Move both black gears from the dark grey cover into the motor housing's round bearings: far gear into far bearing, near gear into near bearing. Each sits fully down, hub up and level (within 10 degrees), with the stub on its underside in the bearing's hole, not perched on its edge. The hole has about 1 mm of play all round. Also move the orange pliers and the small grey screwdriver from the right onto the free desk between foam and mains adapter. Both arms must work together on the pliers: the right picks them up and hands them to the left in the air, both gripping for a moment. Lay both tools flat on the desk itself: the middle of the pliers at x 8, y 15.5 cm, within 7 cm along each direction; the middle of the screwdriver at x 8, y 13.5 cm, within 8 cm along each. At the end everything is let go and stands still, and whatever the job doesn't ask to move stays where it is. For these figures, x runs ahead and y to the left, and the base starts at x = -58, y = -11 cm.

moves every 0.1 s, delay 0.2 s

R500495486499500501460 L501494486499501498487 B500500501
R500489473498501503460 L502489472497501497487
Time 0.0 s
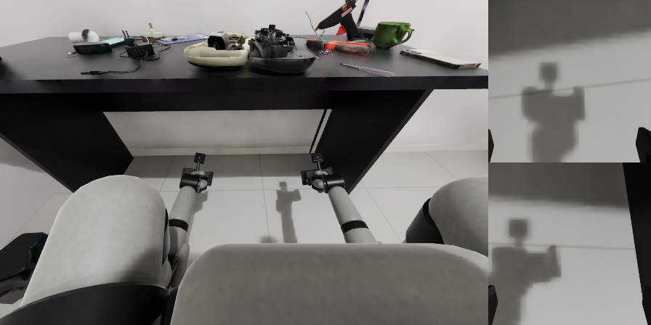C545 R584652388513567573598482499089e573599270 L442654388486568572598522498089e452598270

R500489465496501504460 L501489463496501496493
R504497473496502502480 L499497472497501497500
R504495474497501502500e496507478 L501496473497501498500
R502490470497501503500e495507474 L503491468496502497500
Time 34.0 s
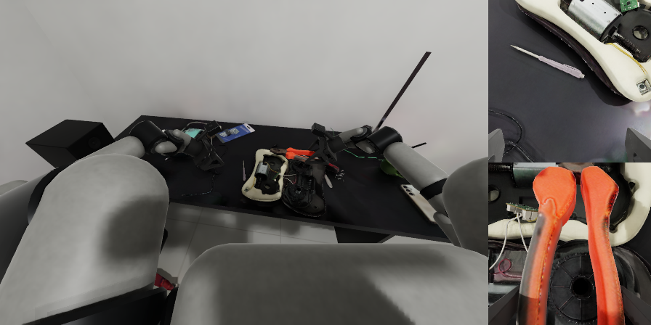C546 R555619367432571516524502597055e604576270 L473610359562572530544500410075e408560266

R457496496499489501490 L517492505501512499500
R469496495499492501490 L513492504501507499500
R473496497500493501490 L512492505501507499500
R468496498500492500490 L515494504500511499500
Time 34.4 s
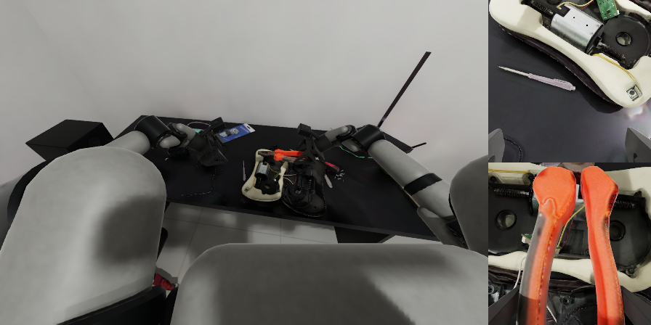C546 R543619366430571509515502599055e600577274 L478607361566572522532500405075e410561270

R459495495499490501490 L517492504500512499500
R467495495499492501490 L513492504501508499500
R477496498500494500490 L510493504501506499500
R480496498500494500490 L509496502500506500500
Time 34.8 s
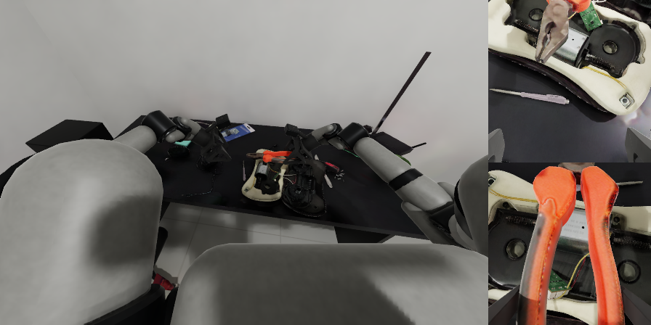C546 R532618366430572503505502600055e596578278 L482605362569571513518500402075e413562274

R478497495499494501490 L510496502500506500500
R478497494499494501490 L509495503501505499500
R483497496500495501490 L507496502501504499500
R486497497500495501490 L506498501500503500500
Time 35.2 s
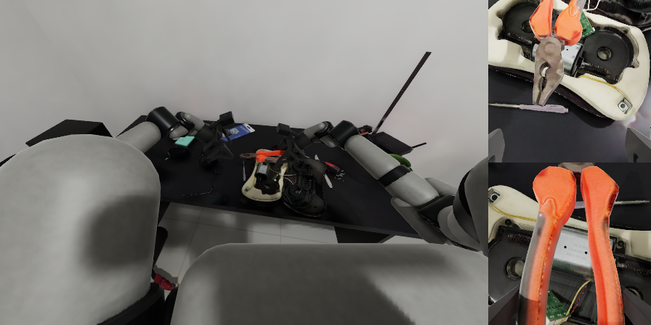C546 R526618366431572499501502600055e594578281 L485604363570571508511501401075e414562276

R487497496500495500490 L505498501500503500500
R487497496500496500490 L505497501500503500500
R486497495499496501490 L505498501500503500500
R487497496499496501490 L506498501500503499500
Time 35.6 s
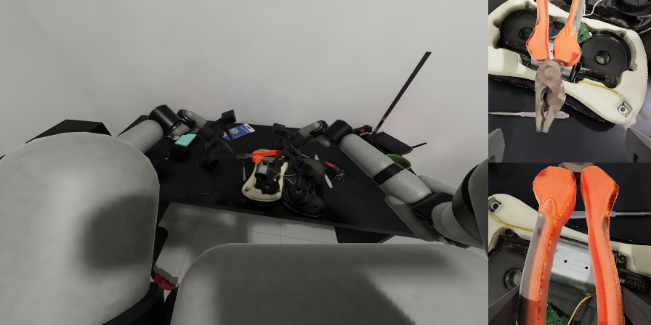C546 R523618366431572498498501600055e592578283 L486603363570571505507501400075e415562278

R491497496499496500490 L505498501
R493497496500497500490 L503500500
R494498496 L502500500
R495498496 L502500500
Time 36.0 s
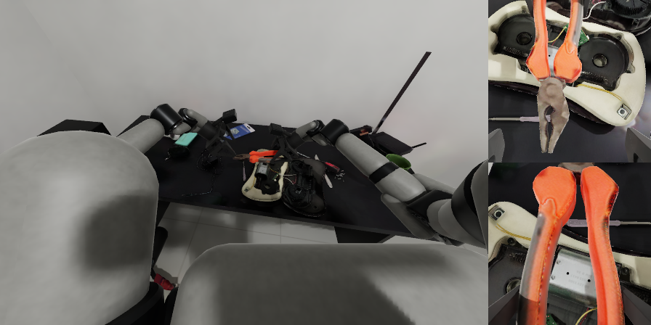C546 R521618366431572496497502600055e591578284 L487603363571570504505501400075e416562279

R494498495
R494498496
R496498496
R498499497
R498499498
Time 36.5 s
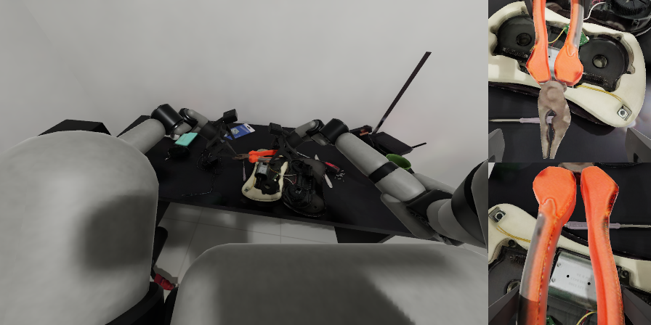C546 R520617366431572496496502600055e590578284 L488603363571570504504501400075e416562279

hold
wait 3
L512508502500502500500
L524517505500503500500
L528516504500504498500
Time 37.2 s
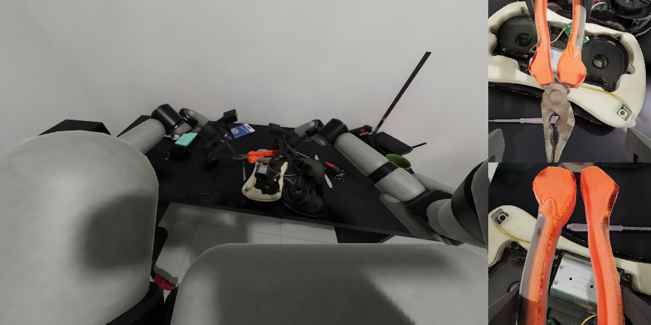C546 R520617365431572495495502600055e590578284 L488604364570571503504501400075e418564280

L524513503500503498500
L518512503
L515511503500501499500
L513508503
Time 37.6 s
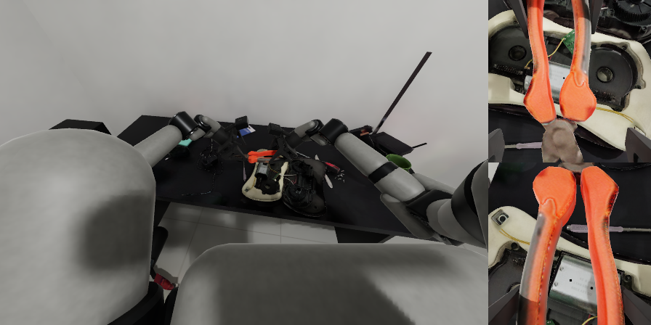C546 R520617365431572495495502600055e590578284 L498612365571570499499500400075e423568284

L507505502
L506505502
L505506503
L505507502
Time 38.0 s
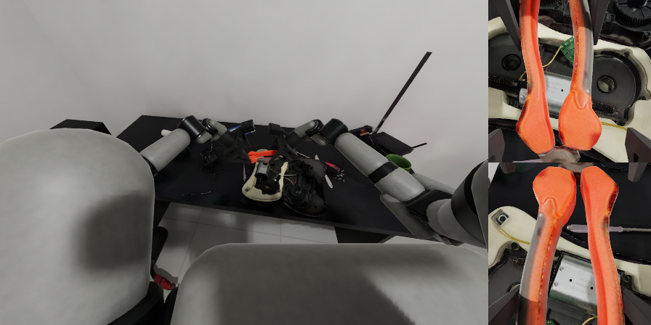C546 R520617365431572495495502600055e590578284 L502614365572570498498500400075e426570285

L505506502
L504507502
L504507501
L503505501
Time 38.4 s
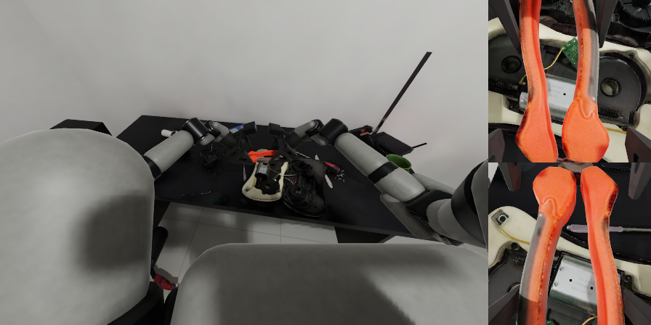C546 R520617365431572495495502600055e590578284 L504616365572570498498500400075e427571286

L501502502501500500460
L500501502501500500460
L500500501500499500460
L500500501500499500460
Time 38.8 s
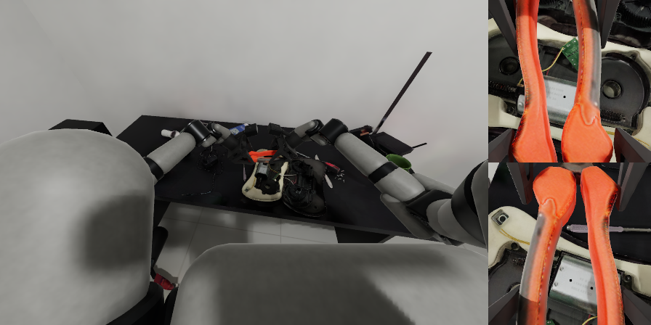C546 R520617365431572495495502600055e590578284 L505618365572570499497501400055e428572286

L500500500500499500460
L500500500500500499460
hold
hold
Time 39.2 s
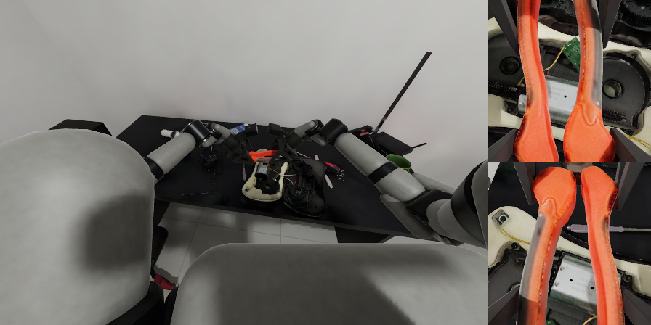C546 R520617365431572495495502600055e590578284 L505618365572570499497501400055e428572286

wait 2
R501500501500500500519
R500500500500500500519
R500500500500500500518
L502496501
L502493502
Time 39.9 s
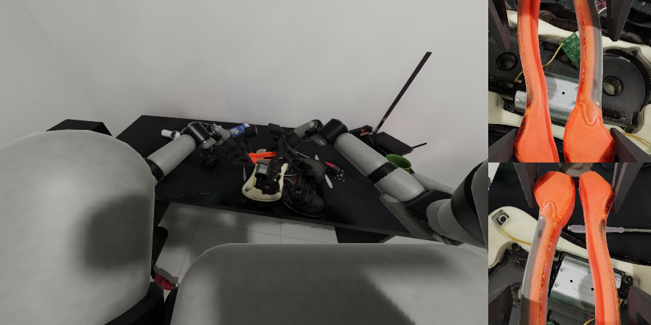C546 R520617365431572495494502600073e590578284 L504620365571570498498499400055e428573286

L502493502
L502495501
R515493501 L490496499
R528487503 L477496498
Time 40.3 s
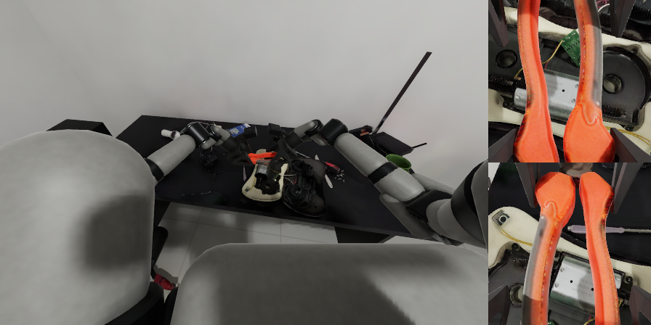C546 R520617365431572495494502600073e591578284 L504620365571570498498500400055e427572285

R525489503 L478499499
R523493501499502499500 L478504498499496501490
R524493498498502499500 L481504496498494500490
R530499500498509495469e518485492 L481506500499486500490
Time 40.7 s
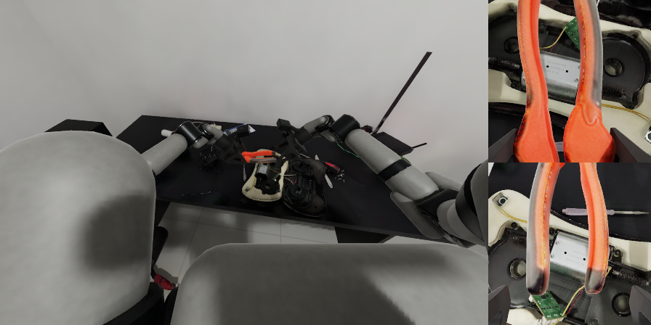C546 R528613366431572496496502600073e595575282 L497618365572570500498501400055e424571282

R530508499497514491469e517485490 L483508504500480501490
R525513497497515490482 L488510500499480500490
R524511499497516491500 L489510499499481500490
R525513498497516491500 L487509502499480501490
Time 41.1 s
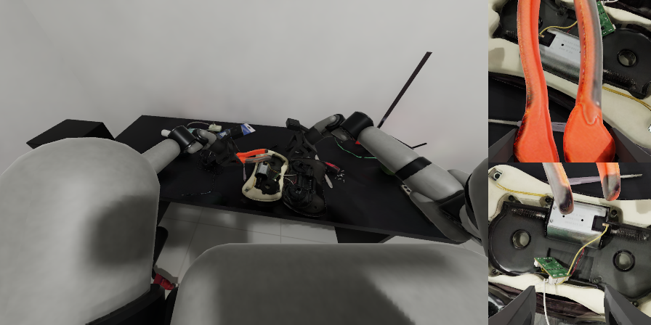C546 R539614367438578505512504599040e600571279 L492620366570569516521501402055e420572277

R526516496496516491500 L488509502499480500490
R525515496496516490500 L488509501499480500490
R525515497497516490500 L489510500499480500490
R524514498497515490500 L489509500499480500490
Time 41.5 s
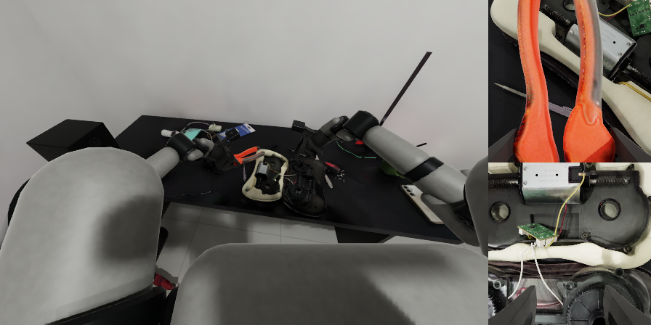C546 R549618366450586514535505594041e602569277 L487623367563569535548501412055e420577272

R525514497497516490500 L490509501499481500490
R525513497497516490500 L492508500500481499490
R525511498498515490500 L492508501500480499490
R515508498498509494500 L492509500499480500490
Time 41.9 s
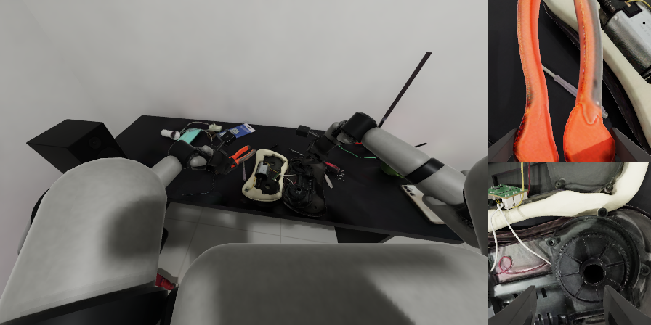C546 R559622366466592520555503583041e603569277 L483626368550570552571501430055e423585268

R504503499499503498500 L492508500499481499490
L492506501500481499490
R501503499 L492507501500480500490
R501502499 L495515500500484499490e533527488
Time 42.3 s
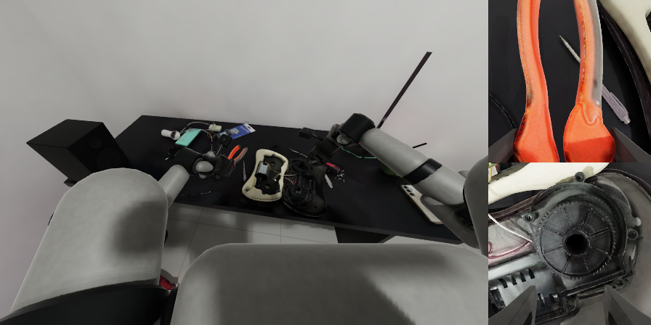C546 R562624365471594520561501579041e602570277 L478630369533570563588502453055e431596264

R502502499 L497522500500489499490e530522488
L497528498499494499490
L500527498
L500523498
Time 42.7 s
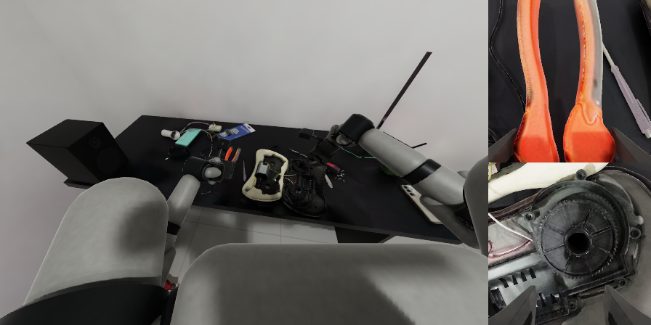C546 R562624365472594520562501579041e602570277 L477637369522569569595501469055e440603260

L502518499
L503515498e509505495
L502511497e509505495
L504509497
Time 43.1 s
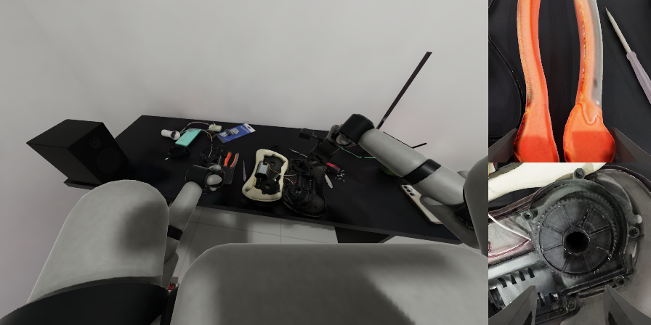C546 R562625365472594520562501579041e602570277 L476644369521569569595501469055e442605258

L500508499
L500509500
L501510499
L502510498
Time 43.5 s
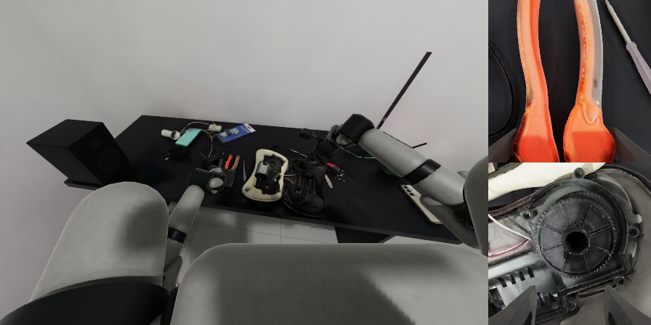C546 R562625365472594520562501579041e602570277 L476647369522569569595500469055e444606257

L502508498
L503505498
L503504498e505502498
L503503498e505502498
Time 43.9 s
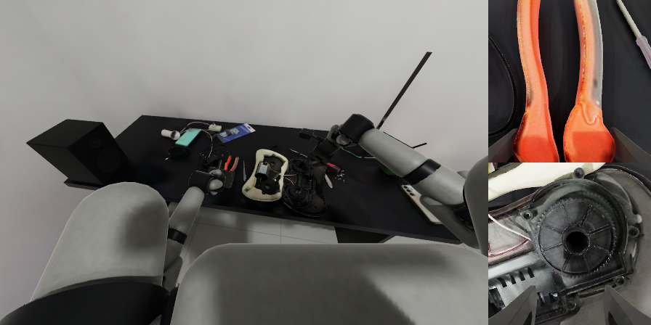C546 R562625365472594520562501579041e602570277 L476649369521570569595501470055e444606257

L504503497
L501501498
L501501498
L501500498
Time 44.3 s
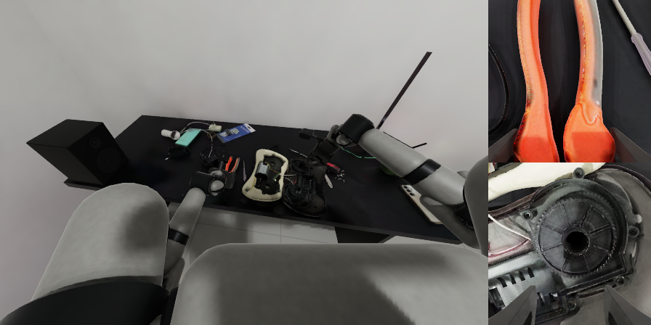C546 R562625365472594520562501579041e602570277 L477650369522570568595500469055e445607257

hold
hold
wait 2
R493506507 L500500500500500500514
R486513514 L500500500500500500514
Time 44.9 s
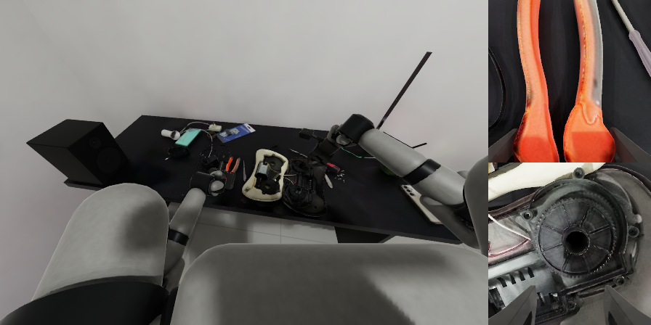C546 R562625365472594520562501579041e601570278 L477650369522570568595500469055e445607257

R482514514 L500500500500500500513
R484509514
R492506509 L498488496
R495506504 L496473493
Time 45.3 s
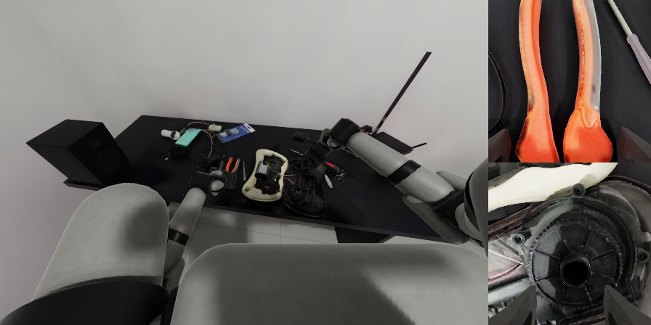C546 R558632369473594519563502578041e597573281 L477649369523569568595500469067e445607257

R497506502 L494466493499501501500
R498504501 L487472491498503502500
R498502500 L482474491497505502500
L481475493497506502500
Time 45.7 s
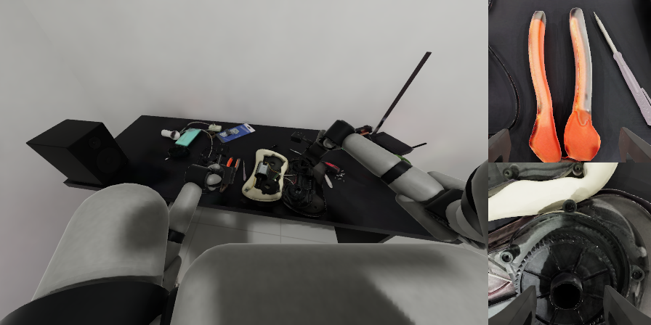C546 R557633370473594520562501578041e595574282 L475637367524570568594500466067e442605257

L489485495498504501500
R498500500 L491489495498503501500
R498500500 L491490493497504501500
L489489495498504501500
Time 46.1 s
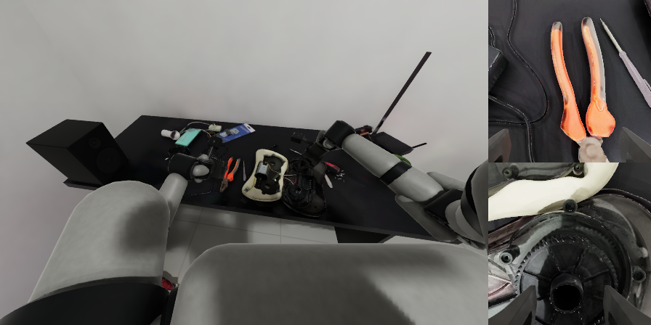C546 R557633371473594520562501578041e595574282 L470629365527571565592500460067e435602257

L491490496498503501500
L493493496498502501500
L495494497
L495495497498502501500e487489502
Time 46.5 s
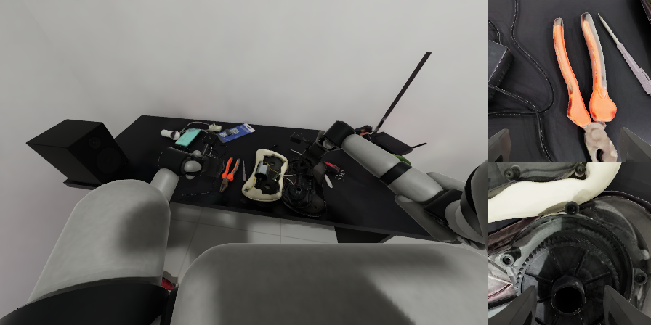C546 R557633371473594520562501579041e595574282 L467625364529573562590501456067e430598258

L495495496e486487502
L491494499499501502500
L491496499
R500499500500500500494 L495498499
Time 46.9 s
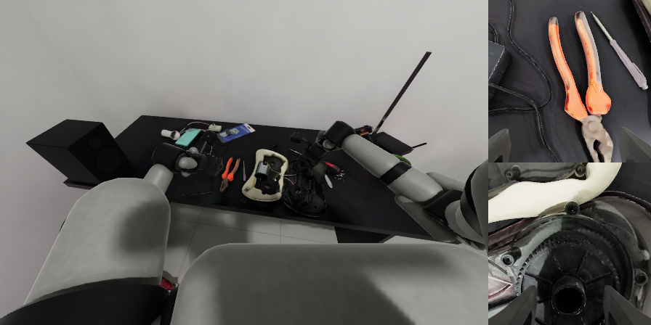C546 R557633370473594520562501579041e595574282 L466622362531574560589500454067e427596258

R500499500500500500494 L498500499
R500499500500500500488
R500499500500500500488
R500499500500500500488
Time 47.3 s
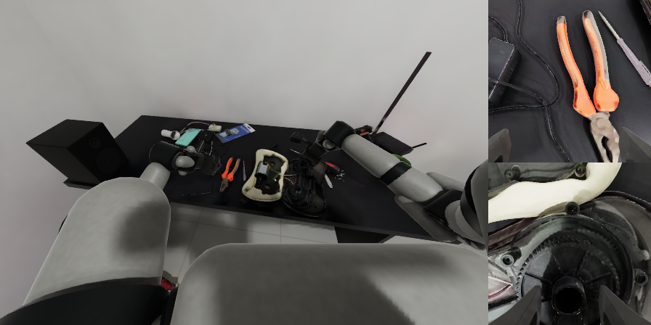C546 R557633370473594520562501579028e595574282 L464622363530574560589501454067e426595258

R500499500500500500488
R500499500500500500488
R500499500500500500489
R500499500500500500494
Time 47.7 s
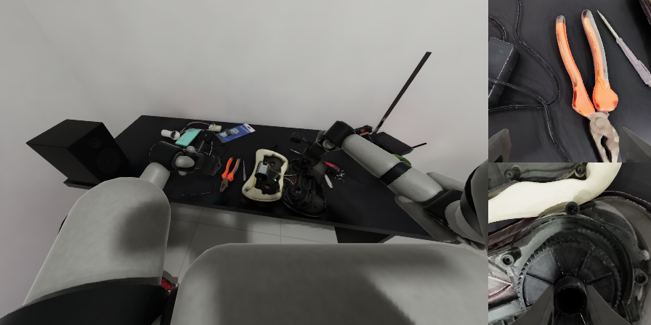C546 R557633370473594520562501579019e595574282 L464622363531574560589501454067e426595258

R500500500500500500494
R500499500500500500494
R500499500500500500504
hold
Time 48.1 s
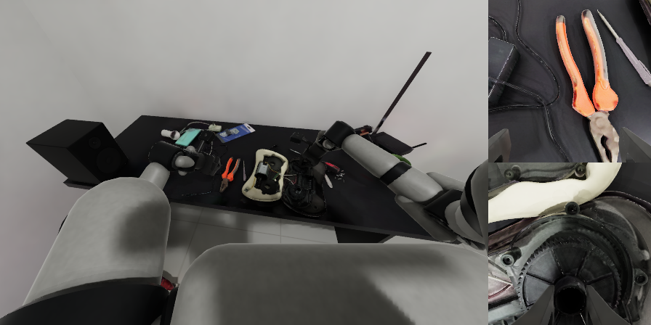C546 R557633370473594520562501579019e595574282 L464622363531574560589501454067e426595258

hold
R500491500
R500483500
R498473500
R495466501
R482476504
R474490505
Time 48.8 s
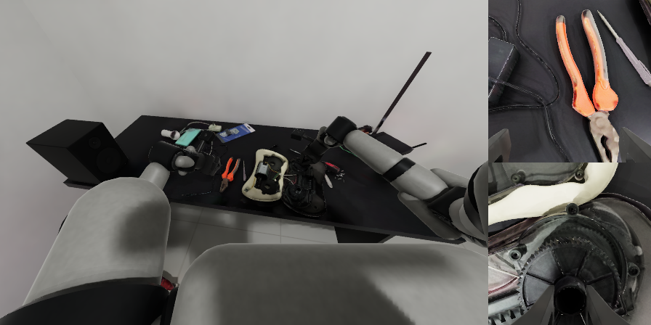C546 R556626371473594521562500578019e595572283 L464622363531574560589501454067e426595258

R471497504
R479498504
R486495507
R489496506
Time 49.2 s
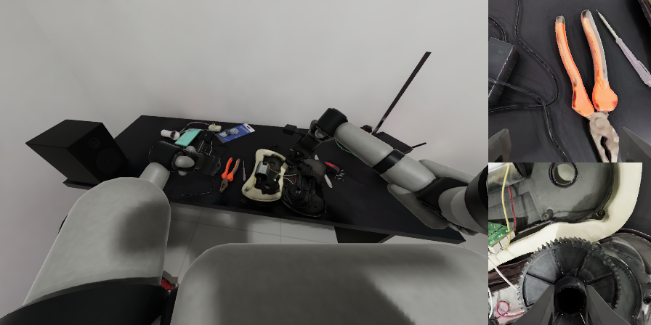C546 R546624372472594519561502579019e592571287 L464622363531574560589501454067e426595258

R490497504
R493498503
R494498504
R495497504
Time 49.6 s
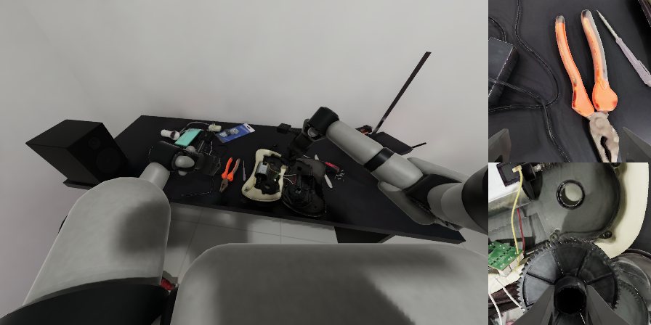C546 R542624373472594520561502579019e588572289 L464622363531574560589501454067e426595258

R494497503
R494497503
R497498503
R500498502
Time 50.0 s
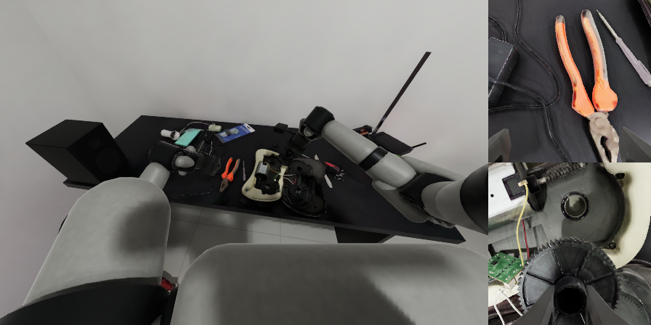C546 R539624374472594520561502579019e587572290 L464622363531574560589501454067e426595258

R502497502
R502497502e502494501
R502497502
R501496501
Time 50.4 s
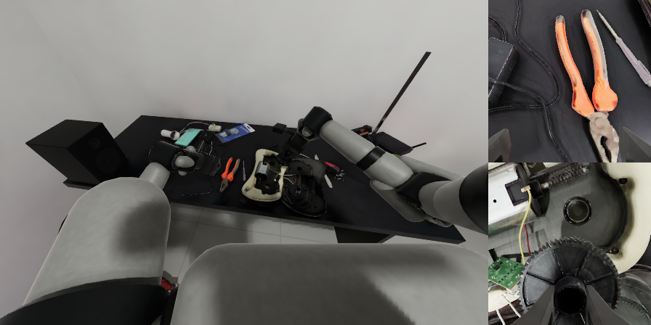C546 R539624374472594520562501579019e586572291 L464622363531574560589501454067e426595258

R502498500
hold
hold
hold
